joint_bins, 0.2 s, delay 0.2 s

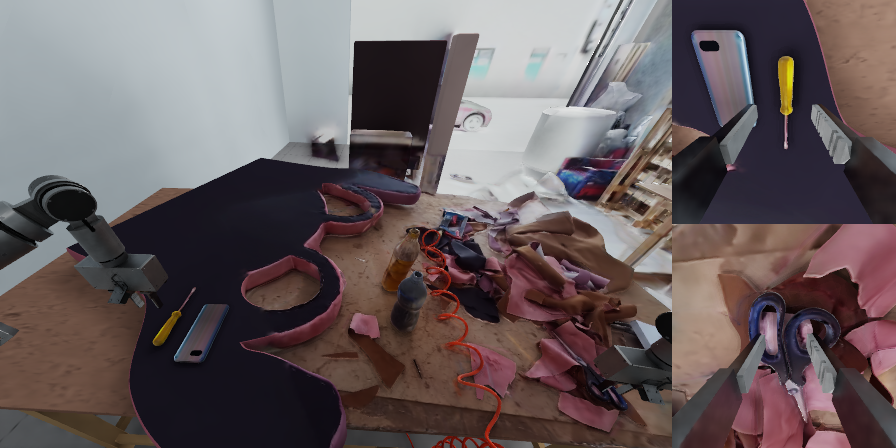R joints 116 -33 61 83 61 -88 19, 298 -693 46, 0 0 -100, 18 98 0, 35. L joints -147 -49 139 -86 116 -105 -30, 433 472 219, 0 0 -100, 6 100 0, 44. Torso joints 141. Base. Camera 74 0 716, 82 0 -58, -1 -100 0

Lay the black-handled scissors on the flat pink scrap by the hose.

128 127 128 127 128 129 128 103 128 128 128 128 128 128 128 144 128 128 128 128
